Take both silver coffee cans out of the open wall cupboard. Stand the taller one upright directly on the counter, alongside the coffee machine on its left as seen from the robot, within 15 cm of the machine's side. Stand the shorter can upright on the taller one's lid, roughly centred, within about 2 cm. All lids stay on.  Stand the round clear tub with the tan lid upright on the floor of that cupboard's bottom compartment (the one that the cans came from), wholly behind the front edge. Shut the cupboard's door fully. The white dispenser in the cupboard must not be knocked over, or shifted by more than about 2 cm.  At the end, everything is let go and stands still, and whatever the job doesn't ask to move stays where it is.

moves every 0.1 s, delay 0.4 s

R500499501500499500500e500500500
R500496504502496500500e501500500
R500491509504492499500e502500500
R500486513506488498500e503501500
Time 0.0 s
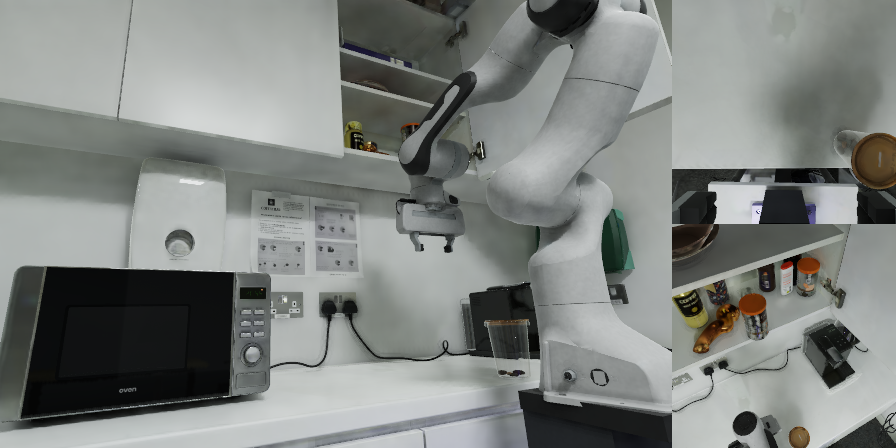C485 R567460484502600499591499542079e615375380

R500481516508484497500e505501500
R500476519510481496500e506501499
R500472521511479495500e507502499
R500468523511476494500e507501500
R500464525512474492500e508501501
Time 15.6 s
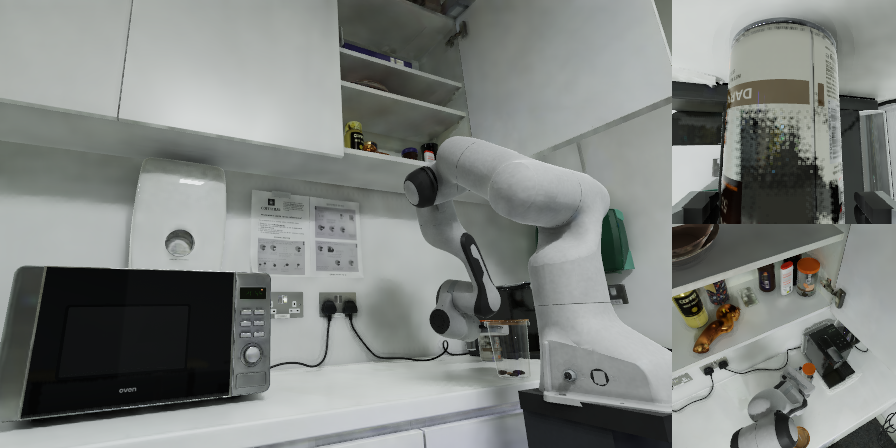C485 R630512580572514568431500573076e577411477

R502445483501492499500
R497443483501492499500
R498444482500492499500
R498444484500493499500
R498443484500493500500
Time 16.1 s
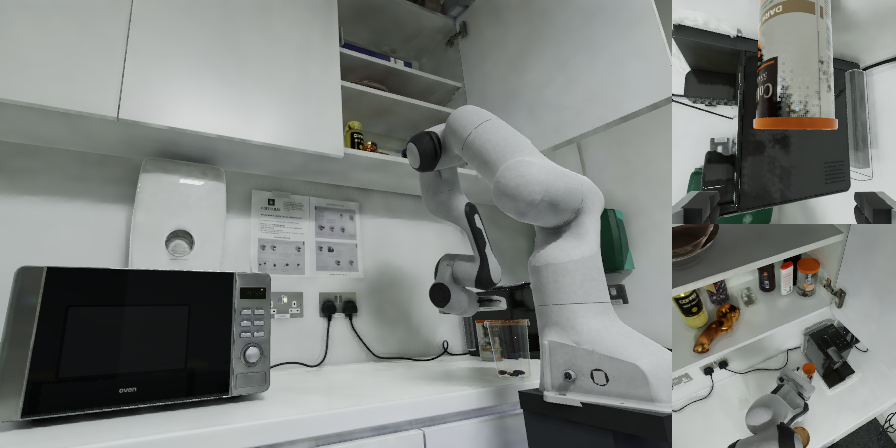C485 R626491571566512574425500567076e580392462

R497444485500494500500
R496445485500493500500
R496445485501494499496
R497445484501494499500
R497445485500494499500
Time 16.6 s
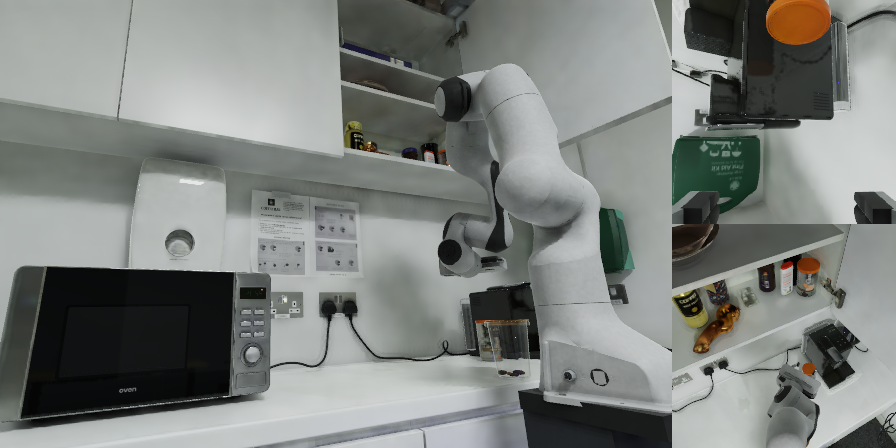C485 R625461564556510582417500556076e595374439

R496445485500493500506
R496444486500493500500
R496445486500494499500
R497446486500494500500
R496445486500494500500
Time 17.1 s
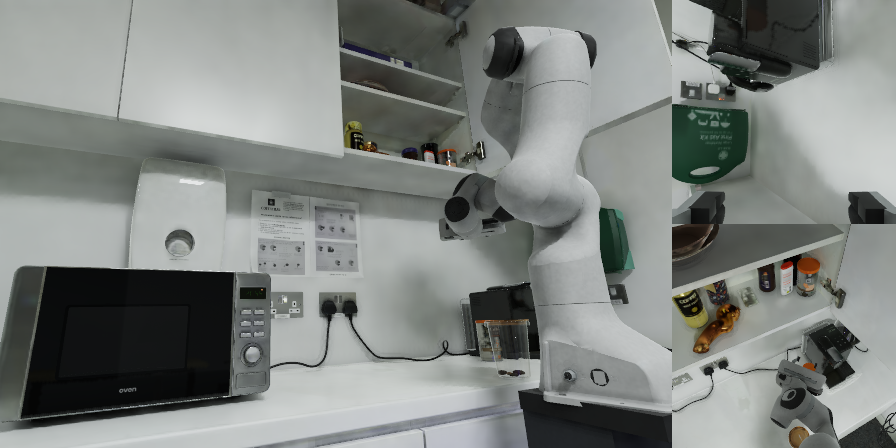C485 R623432557547508588412500547070e615369414

R496445487500494500500
R496444488500495500500
R493445490500495499500
R493445491500495499500
R491445495500496500500
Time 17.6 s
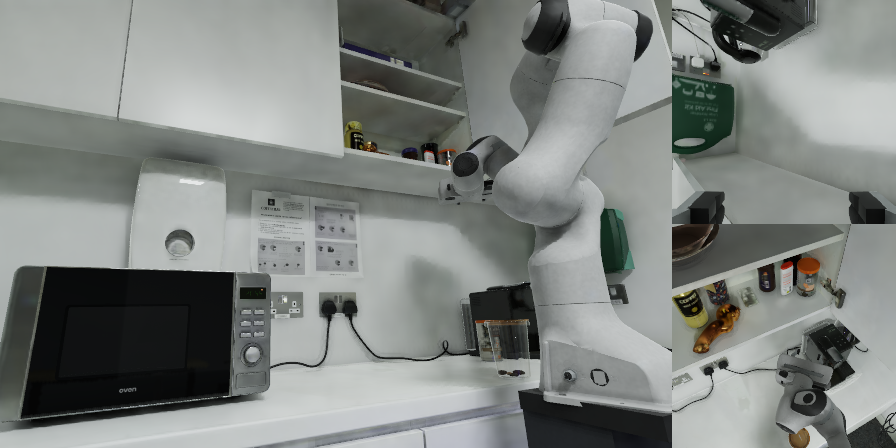C485 R621402550536506593407500536070e626373396

R490444499
R485448508501501500500
R481453516501502499500
R480465527501505499500
R481472533500507500500
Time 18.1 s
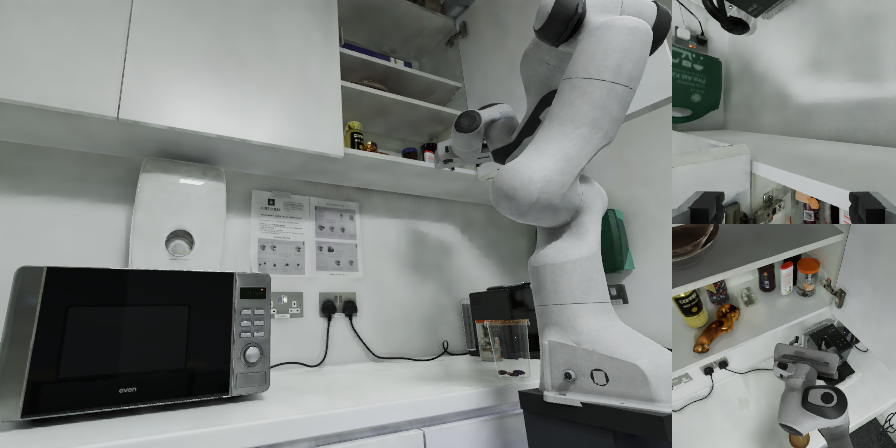C485 R618373545528504596404500528070e626374390

R491474539500506500500
R499469543500504500500
R509472535
R509481526
R504493511
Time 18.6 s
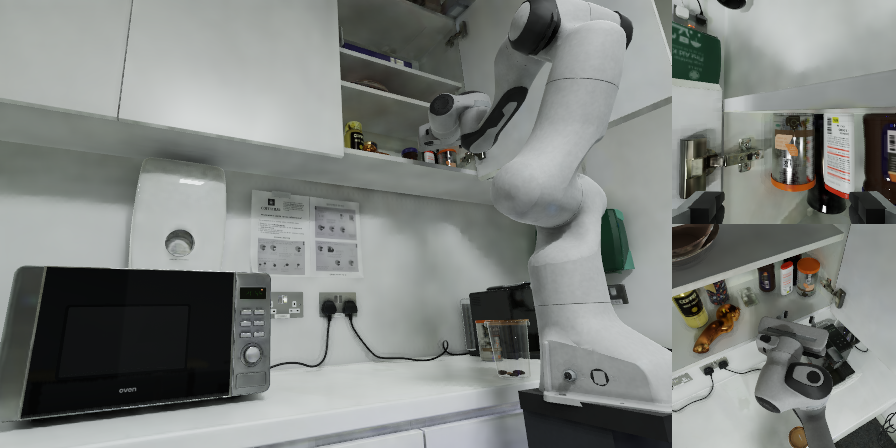C485 R609353556535502593406500535070e619370400

R502497503
hold
hold
hold
hold
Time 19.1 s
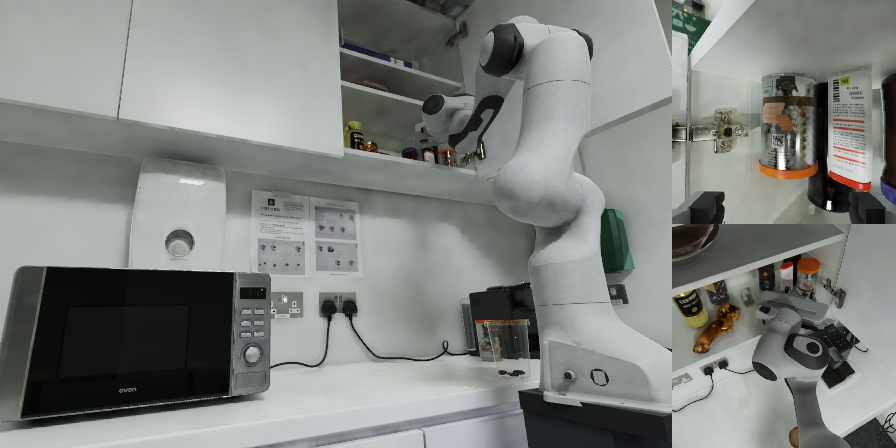C485 R611343569538502593407500538070e612369415

R505501511
R509501522500499500500
R511501533
R511500535501498500500
R507499521
R507499518
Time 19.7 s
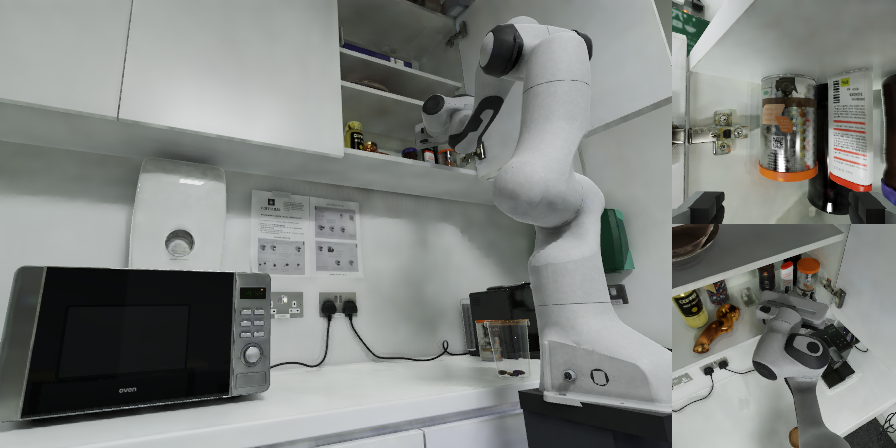C485 R612344571538502593407500538070e611369416

R507499517
R507500522
R504500515
R503498510
R504498508
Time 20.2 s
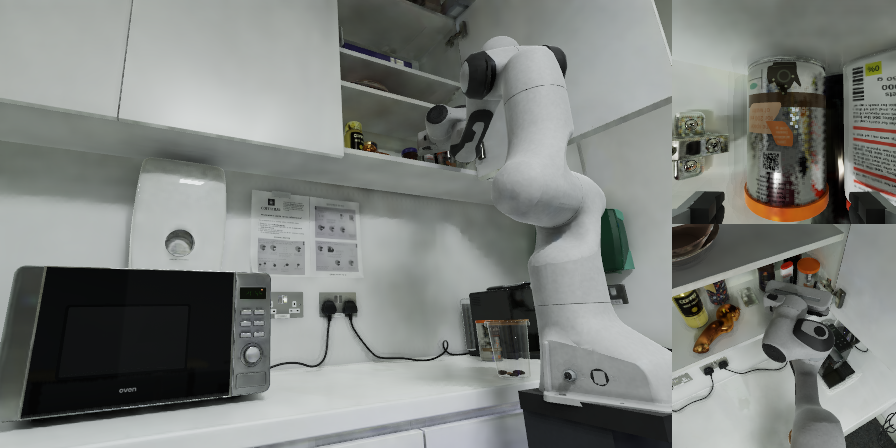C485 R617344583536502593407500536070e605370429

R504500511
R502501511
R503498508
R503499506
R501500504
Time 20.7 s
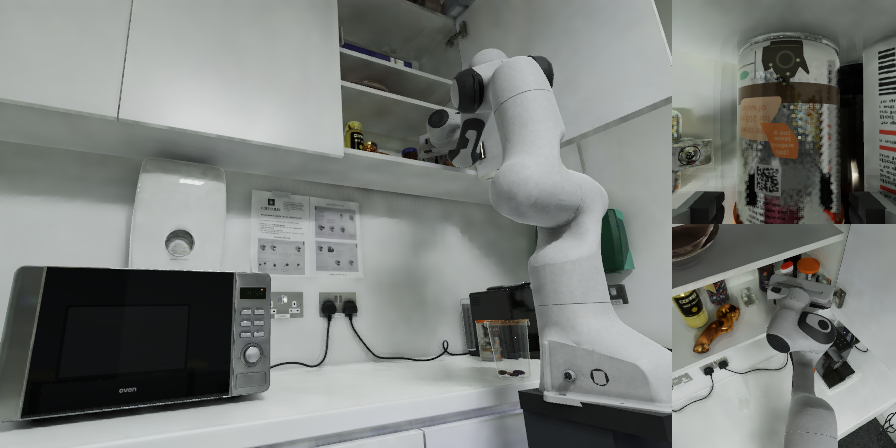C485 R619344590536502593407500536070e602372436

hold
R499499501500500500495
R500499501500500500495
R500500501500500500495
R500500501500500500493
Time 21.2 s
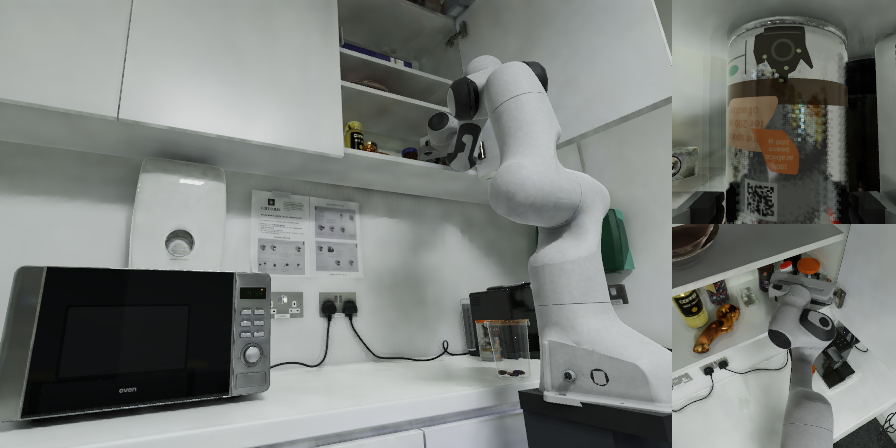C485 R620345593536502593407500536070e601374440

R500500500500500500495
R500500500500500500495
R500496500500500500506
R500493500
R500494500
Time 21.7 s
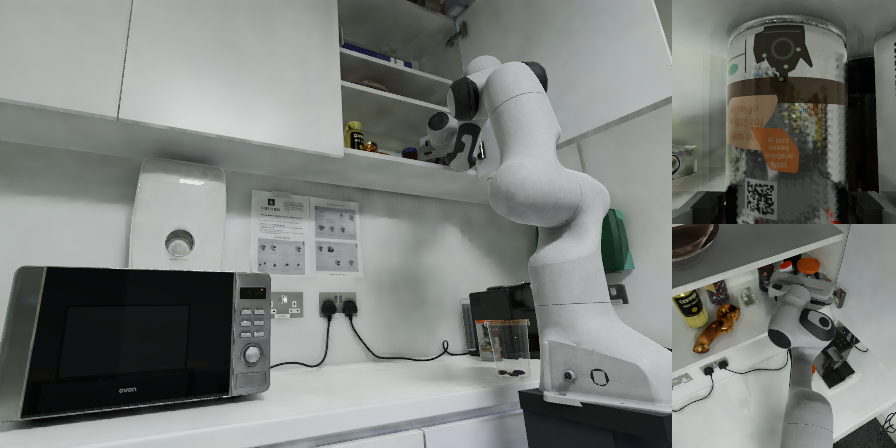C485 R620344593536502593407500536068e601374440

R500498500
hold
hold
hold
hold
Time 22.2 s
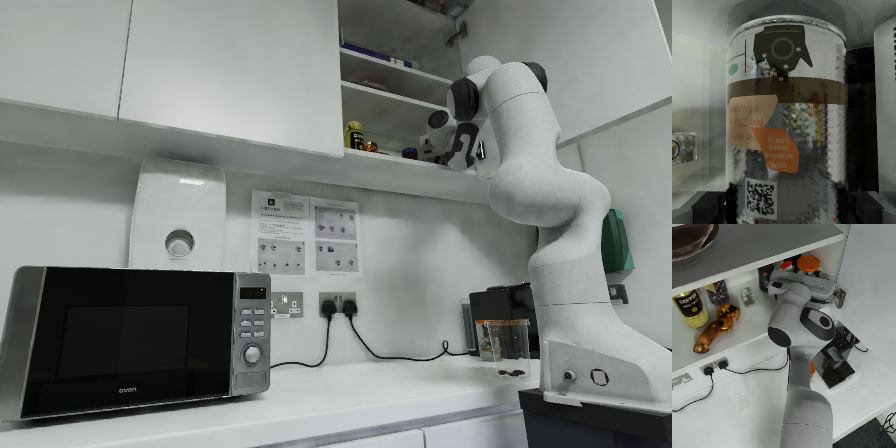C485 R620343593536502593407500536068e601374440

R495499485
R489499472
R491499474
R493499476
R491499477
R487496466
R491493461
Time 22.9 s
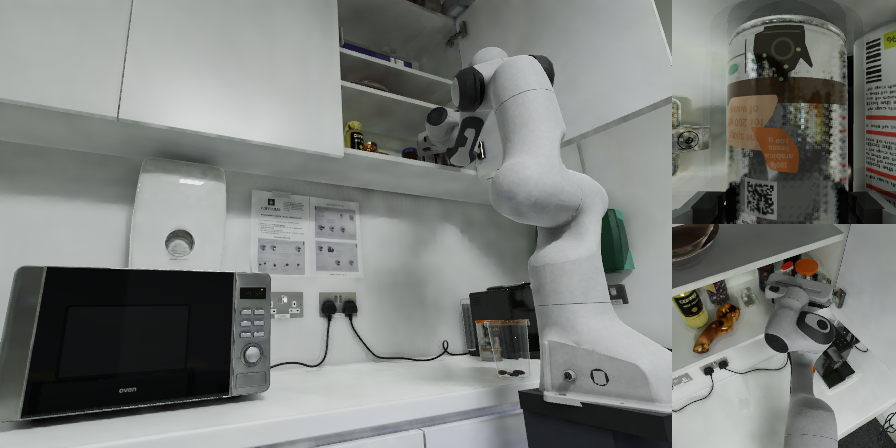C485 R617342586536502593407500536068e603372434

R499496465499501500500
R504496468499502499500
R509495467500503499500
R512496466500503500500
R514504467500503500500
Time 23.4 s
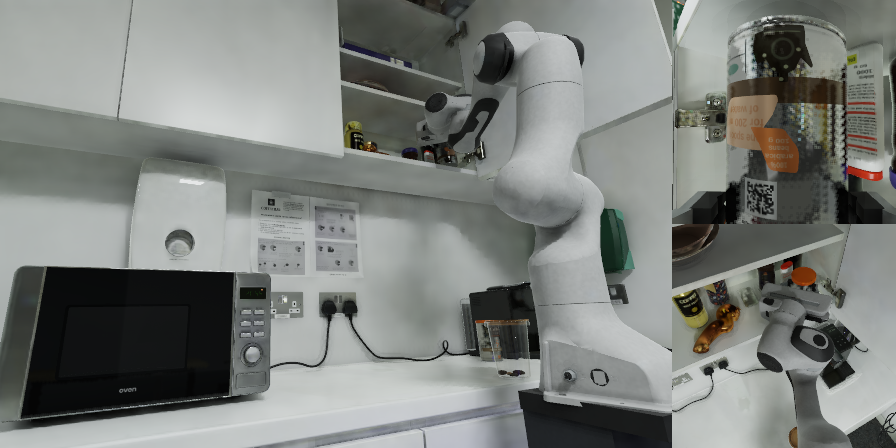C485 R613339572536502593407500536068e611369418

R514509469500503500500
R514519474500503500500
R513525478
R511532485
R510534489
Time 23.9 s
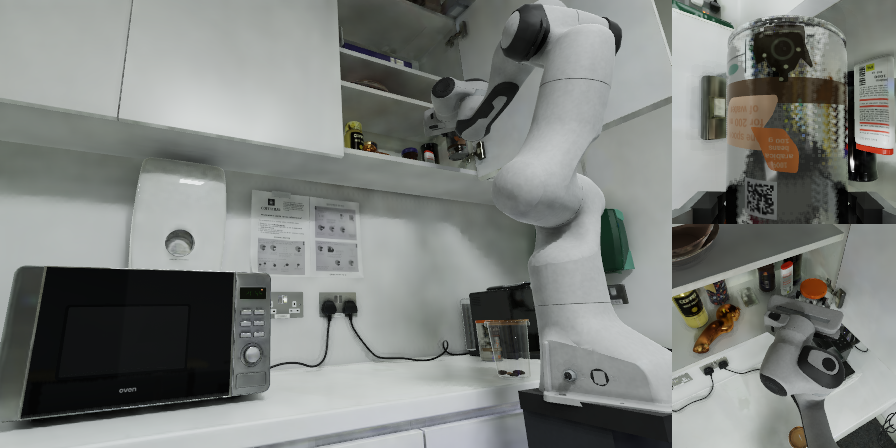C485 R619337555541502591409500541068e619370403

R508535495
R507535498
R506535501
R506535502
R505535503
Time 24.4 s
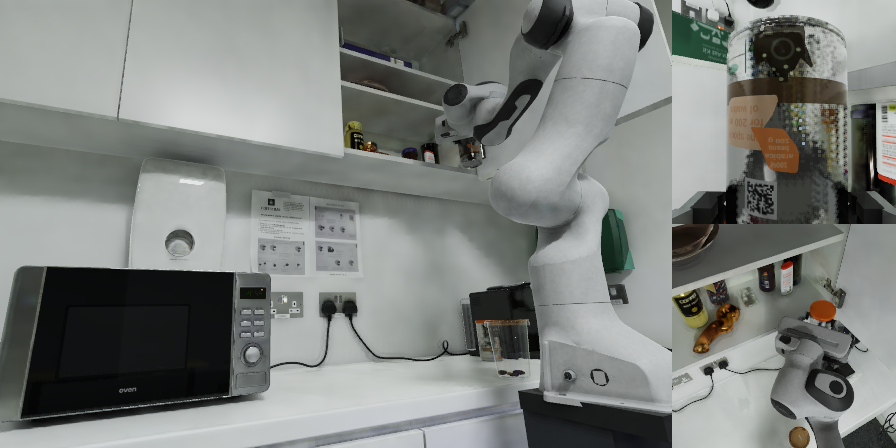C485 R625351547543502590410500543068e623373392

R504535504501501500500
R503535506
R503535507
R503534508500501500500
R504534507
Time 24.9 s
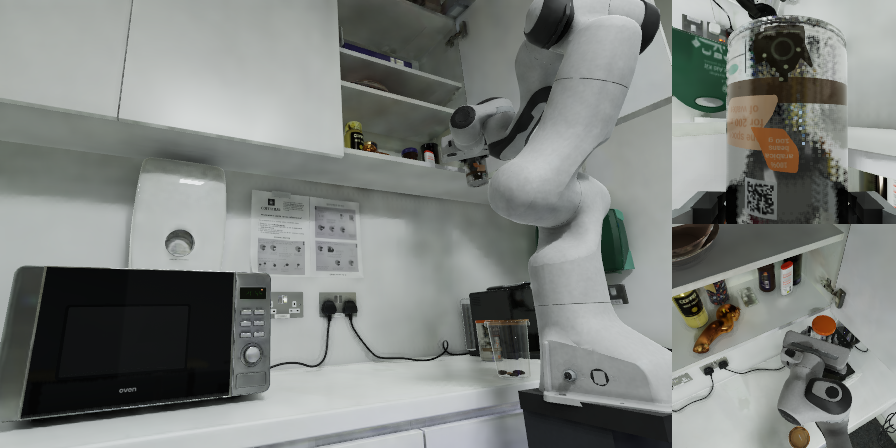C485 R628369547543502590410500543068e623373391

R501534509500502499500
R501534510500502499500
R502534510501503500500
R502534510501503500500
R502534511501503500500
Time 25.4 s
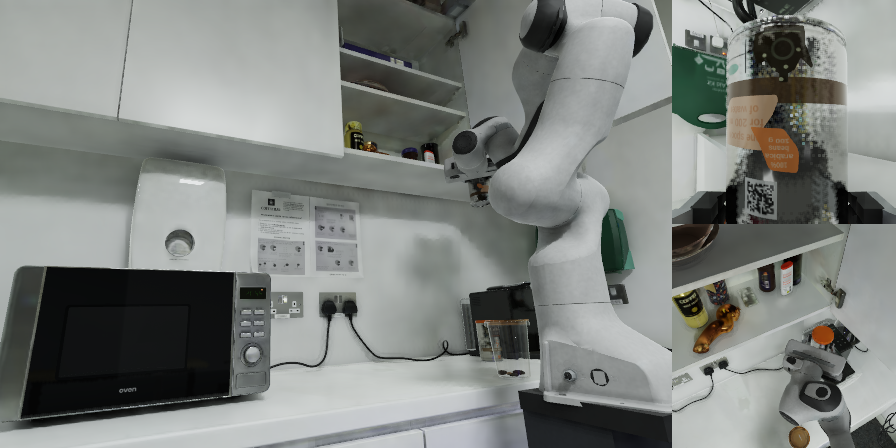C485 R630387551546502589411500546068e623372395

R501533512500503500500
R500533512500503500500
R500534512500504500500
R500533512501504500500
R500533513501504500500
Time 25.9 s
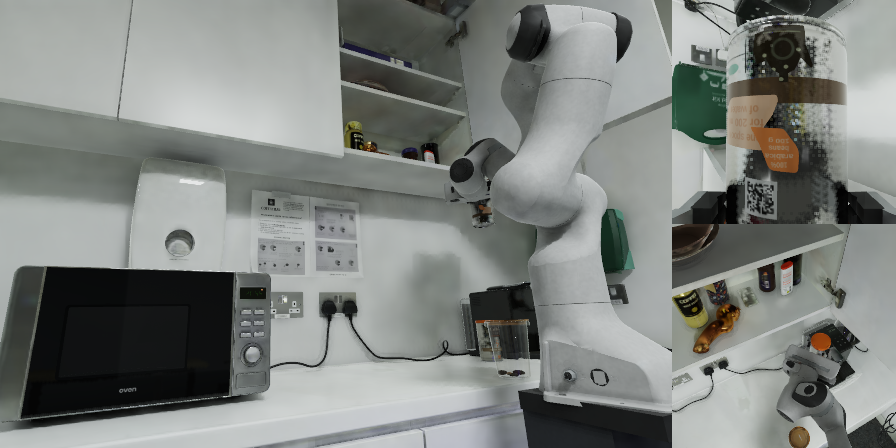C485 R631404556551502586414500551068e620370403

R500532514500504500500
R500532514500504499500
R500532514500504500500
R500533514501505500500
R500532514500505500500
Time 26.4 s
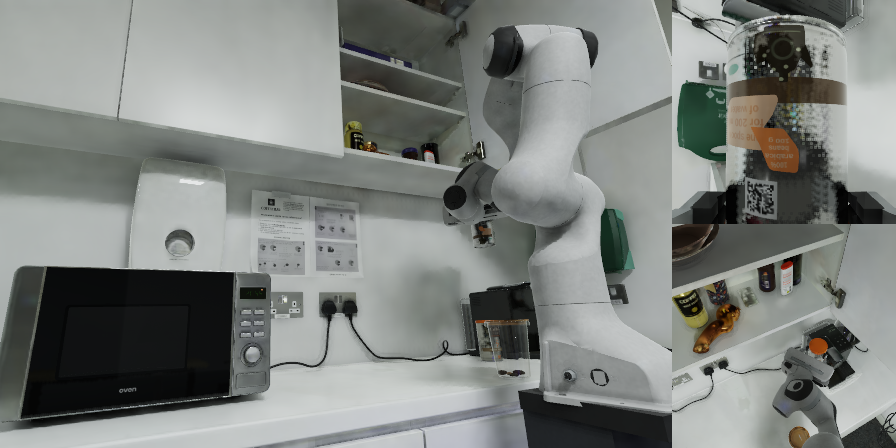C485 R632421561557502582418500557068e612369416

R499531515500505500500
R499532514500504500500
R501531514501505500500
R500533514501505500500
R500532515500505500500
